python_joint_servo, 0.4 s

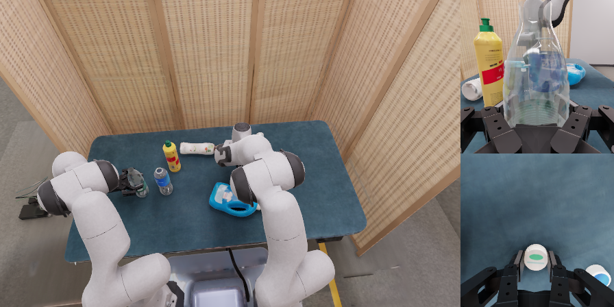R joints 23 37 -11 -110 11 145 -115, 601 -125 27, -2 -1 -100, 97 -26 -2, 30. L joints 25 45 16 -108 -70 75 113, 493 350 116, 19 -98 -9, -98 -20 1, 51. Camera -158 -45 1252, 57 -2 -82, -3 -100 1
right.servo_j([0.396, 0.643, -0.188, -1.928, 0.185, 2.529, -2.003])
right.gripper.move(0.030)
left.servo_j([0.434, 0.791, 0.277, -1.888, -1.219, 1.301, 1.975])
left.gripper.move(0.051)

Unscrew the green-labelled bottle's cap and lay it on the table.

right.servo_j([0.376, 0.654, -0.175, -1.915, 0.189, 2.547, -2.014])
right.gripper.move(0.047)
left.servo_j([0.430, 0.790, 0.280, -1.891, -1.217, 1.310, 1.980])
left.gripper.move(0.085)
